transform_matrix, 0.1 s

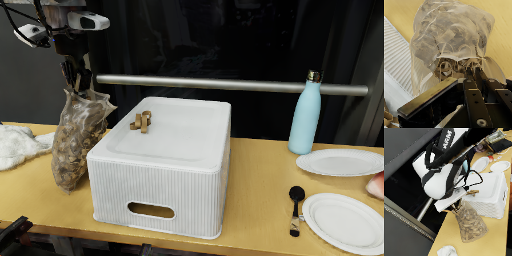R 619 189 206, -1 3 -100, 52 85 2, 10. Camera 88 -268 443, 86 25 -45, 29 -96 1
matrix: -0.854 0.521 -0.009 0.619 0.520 0.854 0.032 0.189 0.025 0.023 -0.999 0.206; gripper: 0.010

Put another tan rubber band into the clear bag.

matrix: -0.850 0.527 -0.006 0.614 0.527 0.850 0.002 0.189 0.006 -0.002 -1.000 0.205; gripper: 0.000
